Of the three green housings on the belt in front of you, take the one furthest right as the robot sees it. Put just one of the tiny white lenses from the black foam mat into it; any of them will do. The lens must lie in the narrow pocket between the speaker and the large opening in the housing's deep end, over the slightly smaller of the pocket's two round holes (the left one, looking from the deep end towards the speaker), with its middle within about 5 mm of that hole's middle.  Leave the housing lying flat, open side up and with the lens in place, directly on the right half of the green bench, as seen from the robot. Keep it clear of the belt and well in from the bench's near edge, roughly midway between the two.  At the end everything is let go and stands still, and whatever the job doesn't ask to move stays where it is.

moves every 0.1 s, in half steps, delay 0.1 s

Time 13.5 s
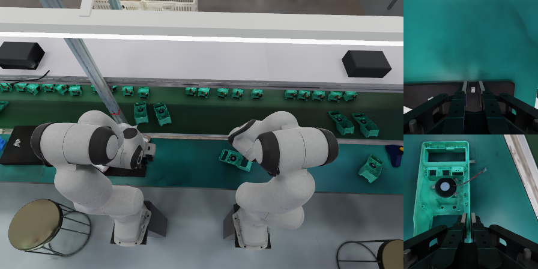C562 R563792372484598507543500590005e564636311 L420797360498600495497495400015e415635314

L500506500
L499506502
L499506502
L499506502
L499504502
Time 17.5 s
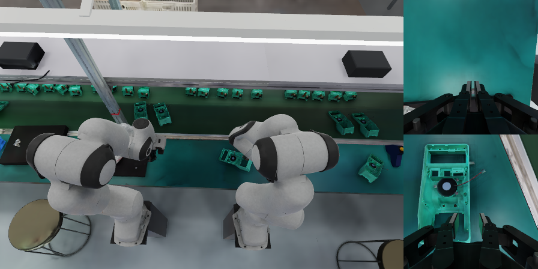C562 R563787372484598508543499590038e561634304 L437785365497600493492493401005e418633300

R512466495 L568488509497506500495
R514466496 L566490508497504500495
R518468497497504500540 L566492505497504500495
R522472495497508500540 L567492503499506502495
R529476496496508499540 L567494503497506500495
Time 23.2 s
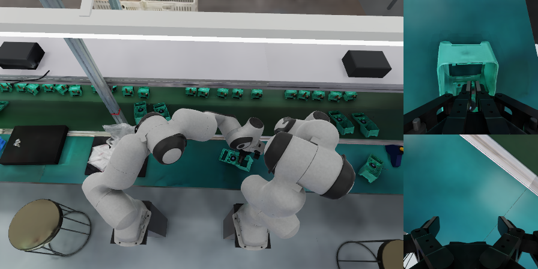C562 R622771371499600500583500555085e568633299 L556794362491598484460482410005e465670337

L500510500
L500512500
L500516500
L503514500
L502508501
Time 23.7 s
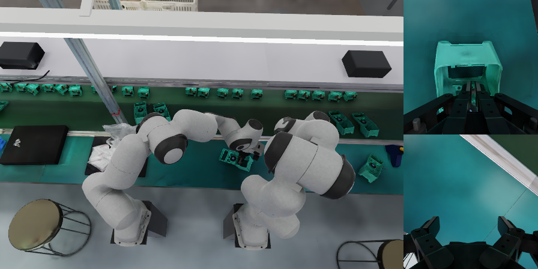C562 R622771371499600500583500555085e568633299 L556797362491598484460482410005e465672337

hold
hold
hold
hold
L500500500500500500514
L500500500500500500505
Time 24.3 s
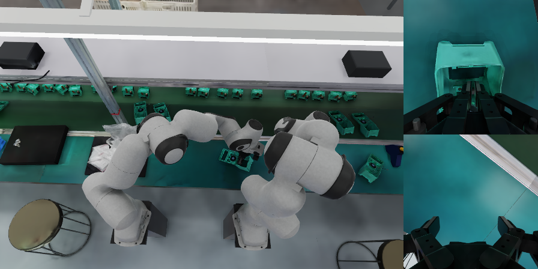C562 R622771371499600500583500555085e568633299 L556797362491598484460482410006e465672338

hold
L499502502500500500495
L500500500
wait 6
L500490500
L500480503
L502458504
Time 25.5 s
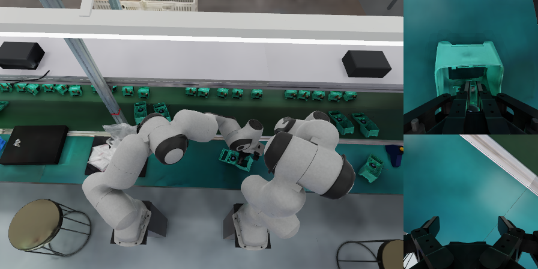C562 R622771371499600500583500555085e568633299 L556796363491598484460482410010e465671337

L500440503
L502424501497500500512
L502418501497500500512
L503424503498500499540
L502436501498500499540
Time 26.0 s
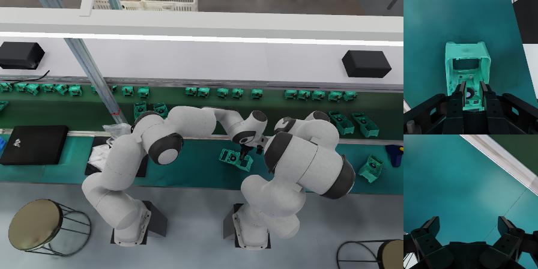C562 R622771371499600500583500555085e568633299 L557776364491598484459482410026e462665335

L498468499498500499540
L498492499500500500540
L500502497500500500540
L503500497500500500538
L501496498500500500529
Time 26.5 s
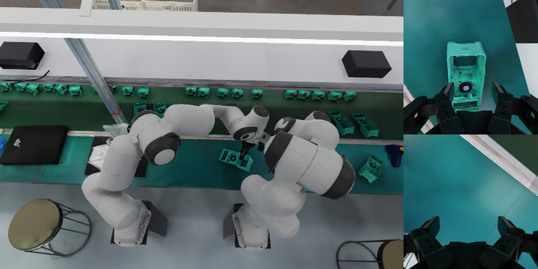C562 R622771371499600500583500555085e568633299 L557774364491598484459482411064e460663334

L501498498500500500521
L501498498500500500512
hold
hold
hold
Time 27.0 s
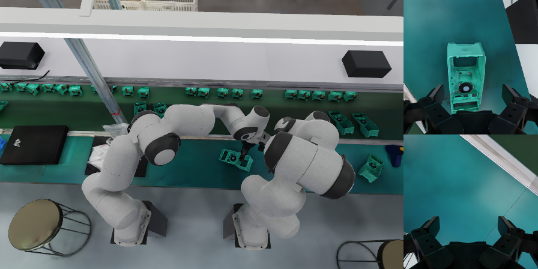C562 R622771371499600500583500555085e568633299 L557773364491598484459482411085e460663334

hold
hold
hold
hold
hold
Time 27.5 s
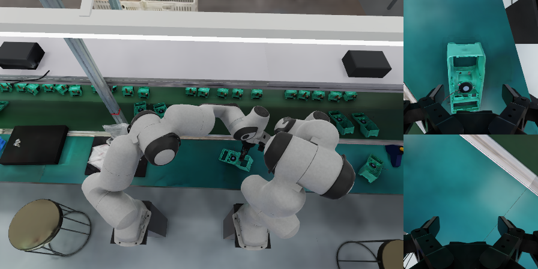C562 R622771371499600500583500555085e568633299 L557773364491598484459482411085e460663333

hold
hold
hold
hold
hold
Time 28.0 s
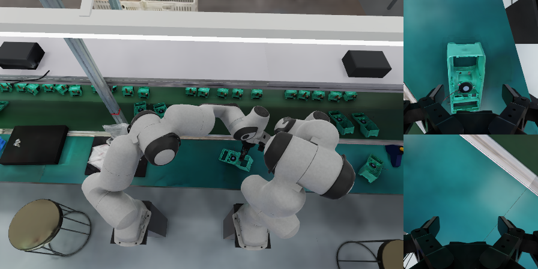C562 R622771371499600500583500555085e568633299 L557773364491598484459482411085e460663333

done
